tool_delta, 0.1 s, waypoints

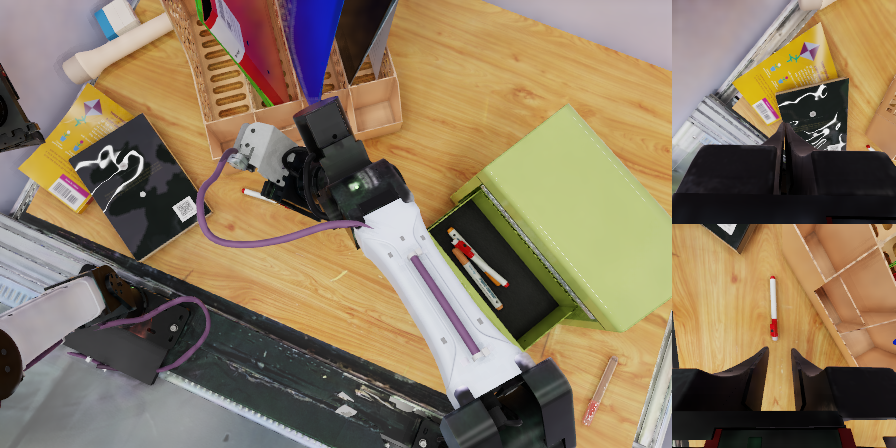R -58 656 159, -58 79 20, 33 0 95, 31. L -437 597 231, -16 91 39, 93 0 37, 0. Camera 749, 0 99 16, 100 0 0

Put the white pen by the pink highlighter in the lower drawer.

R512495513503506499501 L500500500500500500500
